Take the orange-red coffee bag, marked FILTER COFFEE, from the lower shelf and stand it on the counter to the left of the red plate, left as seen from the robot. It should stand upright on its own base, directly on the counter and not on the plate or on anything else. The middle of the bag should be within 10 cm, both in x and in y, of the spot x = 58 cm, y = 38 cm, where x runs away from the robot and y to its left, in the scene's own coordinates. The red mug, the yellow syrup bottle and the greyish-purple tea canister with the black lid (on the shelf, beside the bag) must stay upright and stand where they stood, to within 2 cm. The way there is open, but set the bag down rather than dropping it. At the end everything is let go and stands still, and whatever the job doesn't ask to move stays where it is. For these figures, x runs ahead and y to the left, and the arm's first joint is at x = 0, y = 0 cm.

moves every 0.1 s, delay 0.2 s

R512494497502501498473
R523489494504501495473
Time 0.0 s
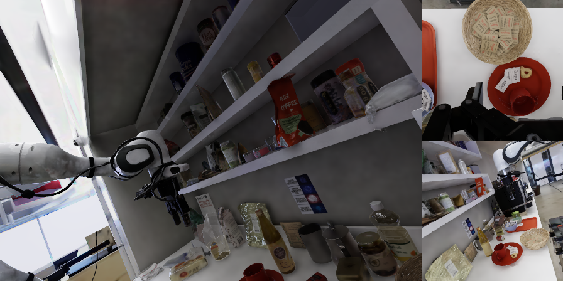C493 R462536436494600503450494587088e366454369

R536482491506502493476
R543477487507502491486
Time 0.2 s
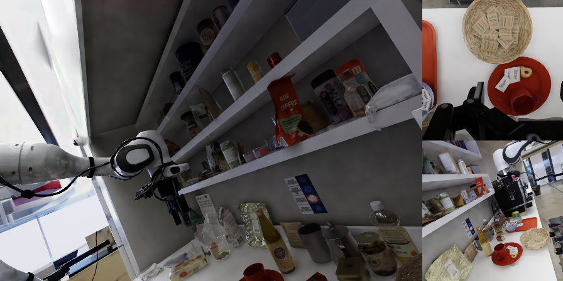C493 R462536436495600504451494587081e366454369

R546475486507501491500
R546475485507501490500
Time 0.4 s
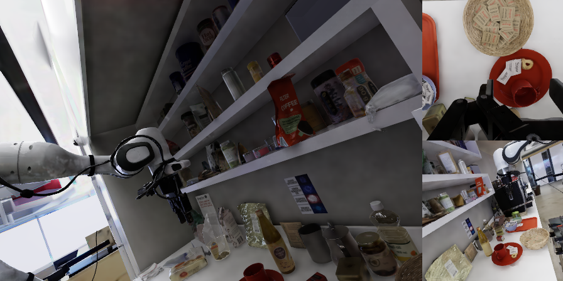C493 R467534435498600508452492587064e366454368

R546475486507501490500
R546476486506500490500
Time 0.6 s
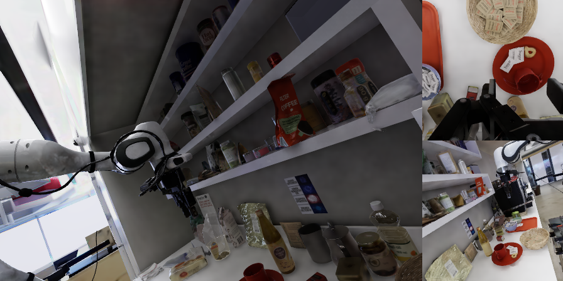C493 R473530433503599512453491588061e366454368

R546475486506500490500
R546475487506501491500
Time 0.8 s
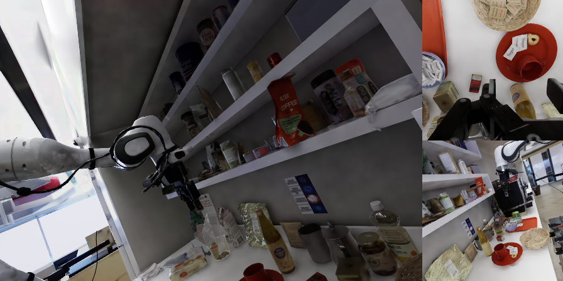C493 R480527431508598515454490588061e367454368

R546475487507501491500
R552471486508501490500
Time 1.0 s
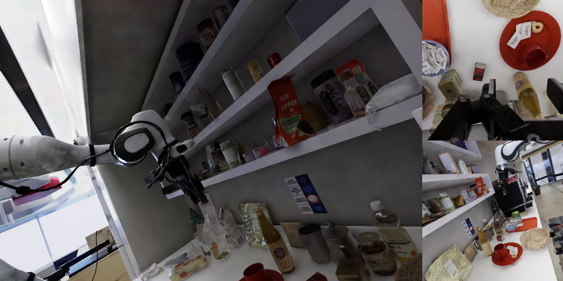C493 R486523429513597518454490588061e367454367

R557467485510501489500
R561463483511501488500
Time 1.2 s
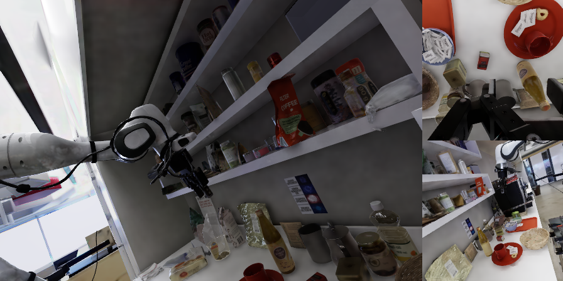C493 R492519426518596521455489589061e369454367

R563461481511502487500
R564460481511502487500
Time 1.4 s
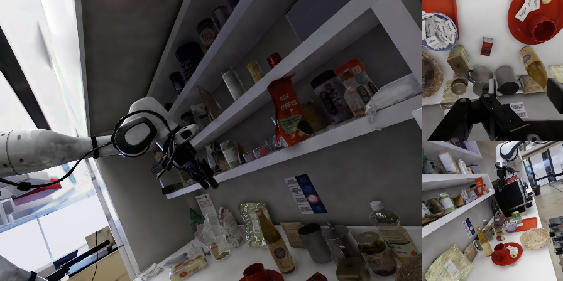C493 R500515424525594525455488589061e370453367

R563459481511502487500
R563458481511502487500
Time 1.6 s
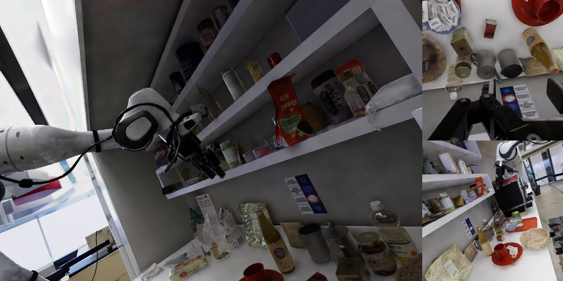C493 R508509420531590530456486589061e373453368

R563457480511502486500
R562456480511501486500
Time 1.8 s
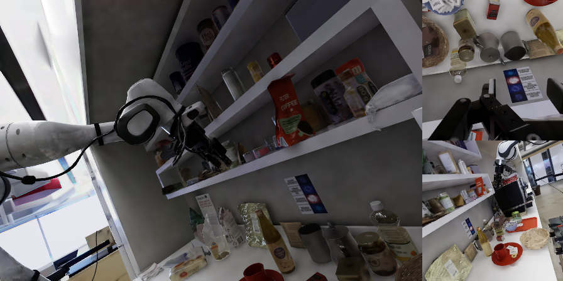C493 R517503417538586535457484589061e375453368

R562456480510501486500
R561455481510501486500
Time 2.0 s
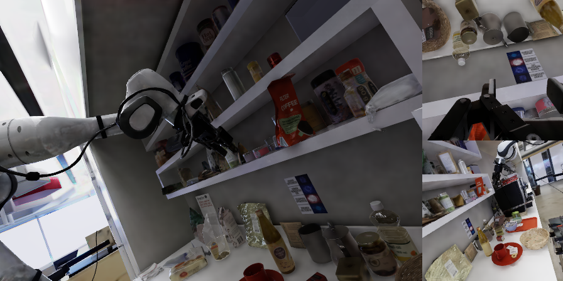C493 R525497413544581539457481588061e379453369

R561454482510502486500
R561452481510502486500
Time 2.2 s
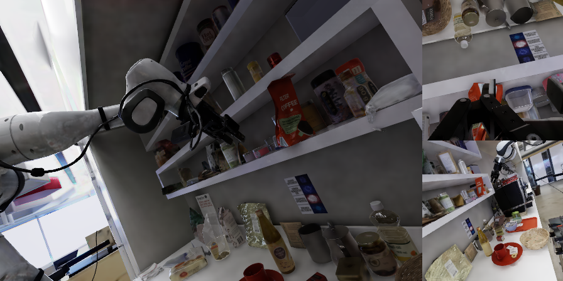C493 R533490409550575543457479588061e382452370

R561452481510502485500
R554457483508502487500
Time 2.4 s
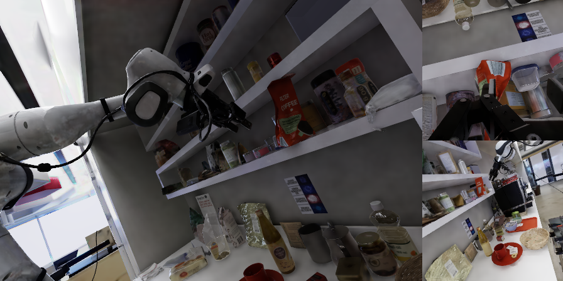C493 R541484405556569546457477587061e386452371

R547463486506501488500
R533475493503500492500
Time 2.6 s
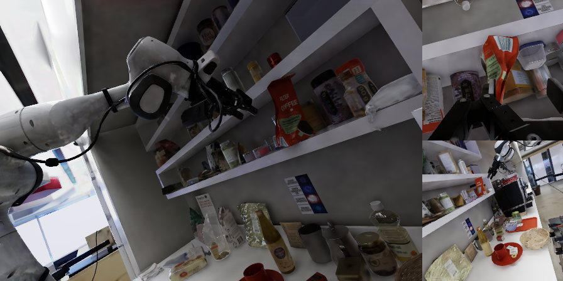C493 R549477402561562549457474586061e391453372

R521485498501500495500
R513492501499499497500
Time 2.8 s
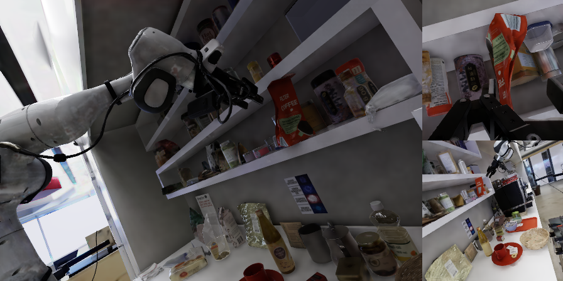C493 R554472399565557550457473586061e395453374

R507494502
R505495502
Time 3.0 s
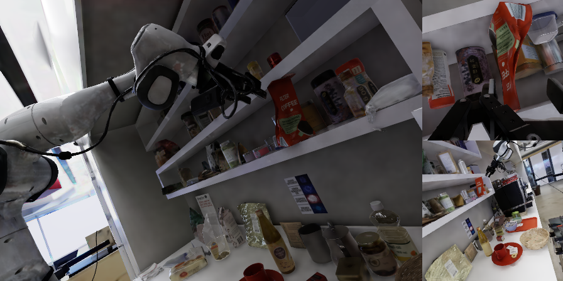C493 R557471398566556550457474586061e397454375

R504496501
R503497501
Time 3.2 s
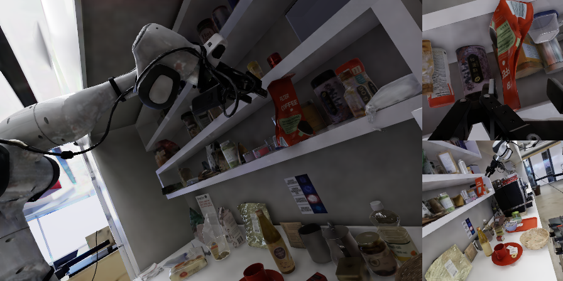C493 R558470399566556550457475586061e398454375

R502499501
hold
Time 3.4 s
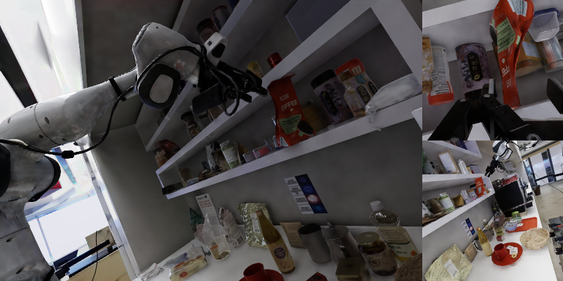C493 R558470399567555550456475586061e398454375

hold
hold
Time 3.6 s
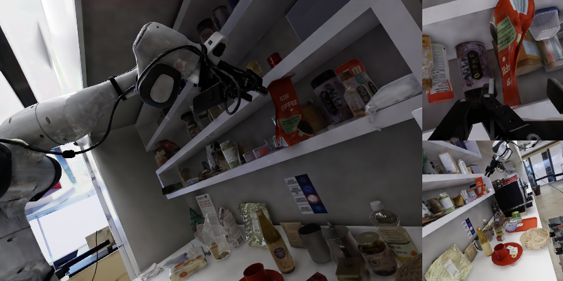C493 R559469399567555550456476586061e399454376

hold
hold
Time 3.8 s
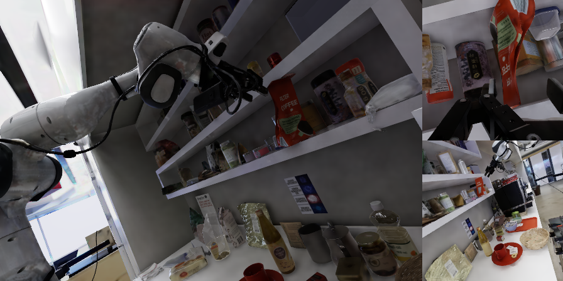C493 R559470399567555550455476586061e399454376

R508502506
R517505512
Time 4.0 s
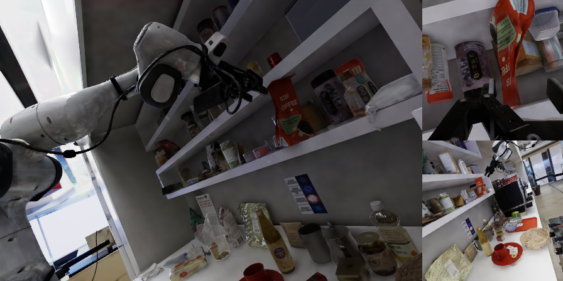C493 R559470399567555550455476586061e399454376

R524509517
R530513519
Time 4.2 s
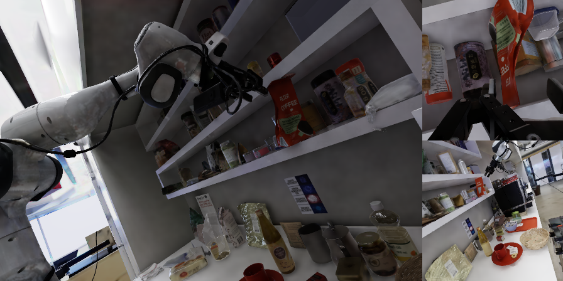C493 R559470400566555551455475586061e400454376

R524511514
R523510512499500500500
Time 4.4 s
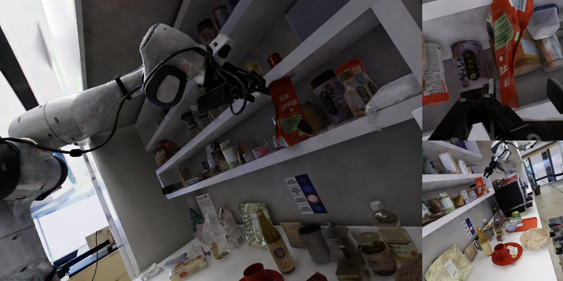C493 R562471402566555551455475585061e402455378

R520508510
R518507509
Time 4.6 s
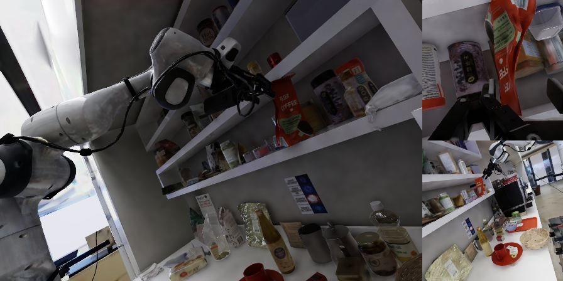C493 R566473405566555551455475585061e406456380

R514505505
R512505503
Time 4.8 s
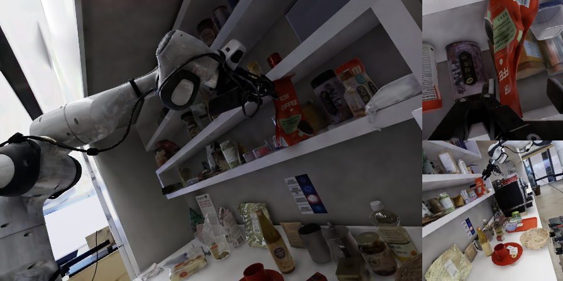C493 R568474407565555551454475585061e409457382

R511505502
R510505502
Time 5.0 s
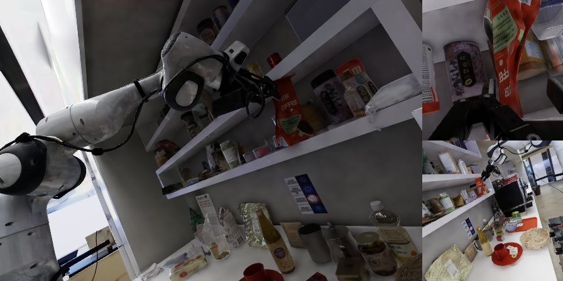C493 R570475408565555551454475585061e411458383

R510506501
R510506501
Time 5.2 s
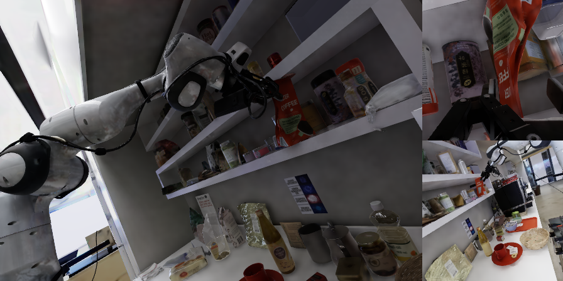C493 R571476409565555551454475585061e412458383

R510506501
R509505500
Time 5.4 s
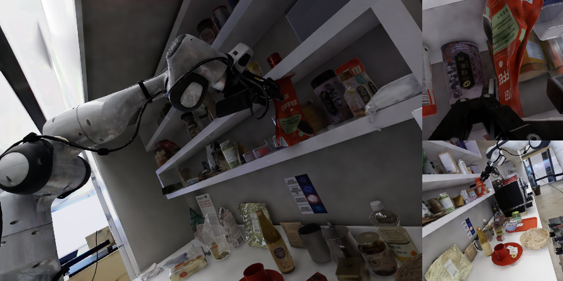C493 R572477410565556552454475585061e413459384

R507503499
R506501497
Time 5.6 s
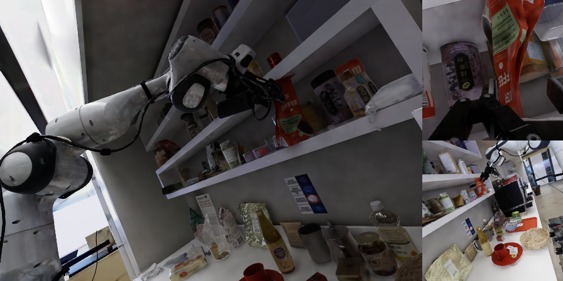C493 R573478411565556552454475585061e414459385

R504500496
R504500495
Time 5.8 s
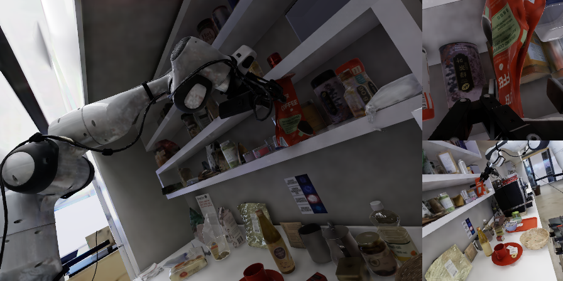C493 R574478412565556552454475585061e414459385

R503500495
R503501495
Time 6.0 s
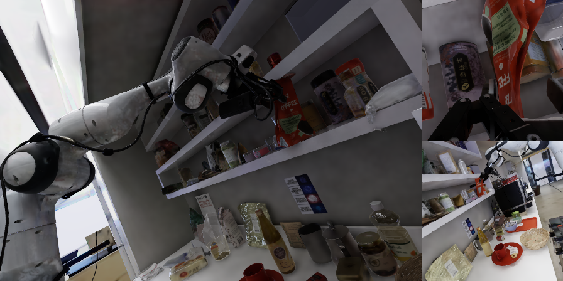C493 R574478412565556552454475585061e415459385

R503501496
R502500498
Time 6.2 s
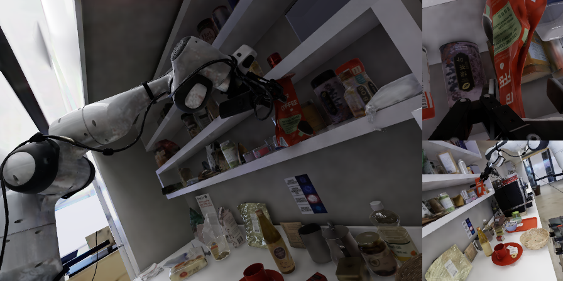C493 R574478411565556551454475585061e415459385

hold
hold
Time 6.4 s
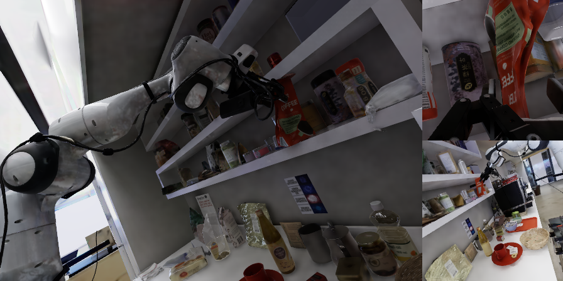C493 R575478410565556551454475585061e415460385

hold
hold
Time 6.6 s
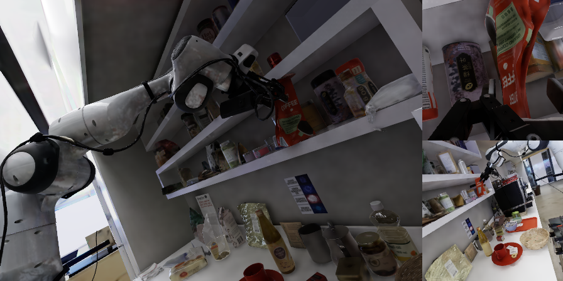C493 R575478410565556551454475585061e415460385

R501500500500500499460
R500500500500500499460
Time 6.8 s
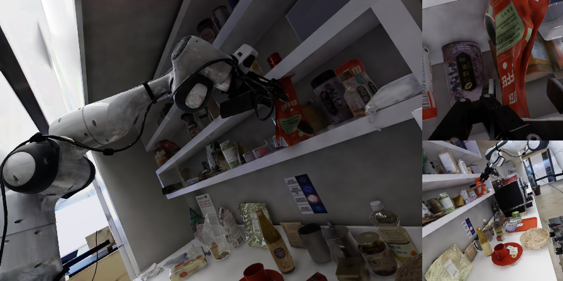C493 R575478410566555551454475585061e415460385

R500501500500500500460
R500501500500500500460
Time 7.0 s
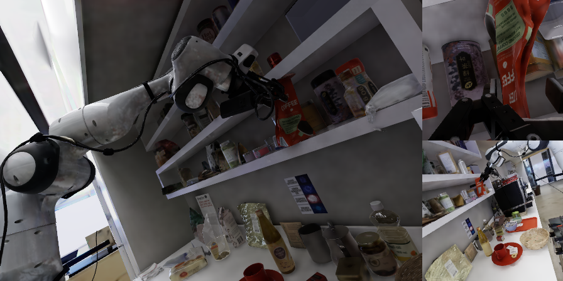C493 R575478410566555551454475585054e415460385

R499501500500500500460
R499501500500500500470
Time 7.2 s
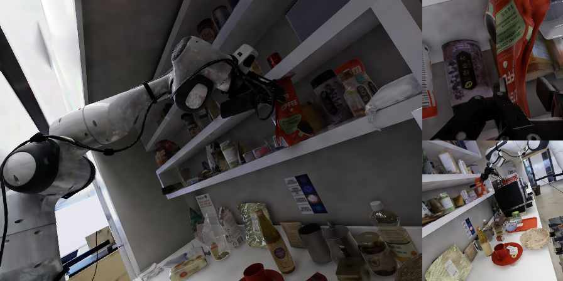C493 R575478411566555551454475586035e415460385

R499501500500500500479
R499501500500500500486
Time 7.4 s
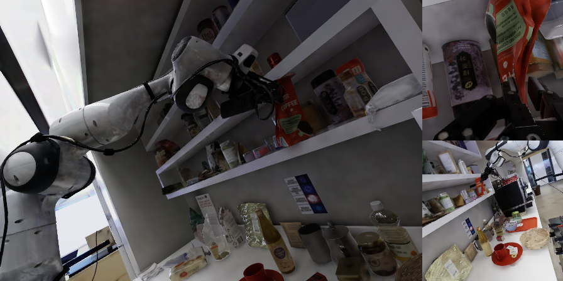C493 R575478410566555551454476586017e415460385

R499500500500500500488
R499500500501500500489
